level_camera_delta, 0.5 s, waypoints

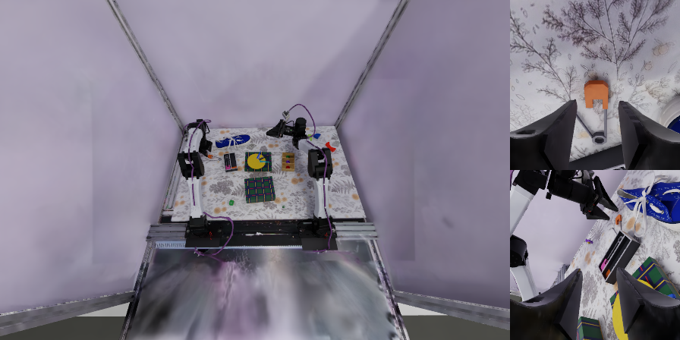R 68 773 715, -96 -1 28, 15 83 53, 34. L -342 916 673, -24 97 10, 36 -1 93, 38. Camera 958, -2 86 50, 100 2 0

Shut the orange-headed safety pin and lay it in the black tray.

R500500500500500500501 L500526499500496500499
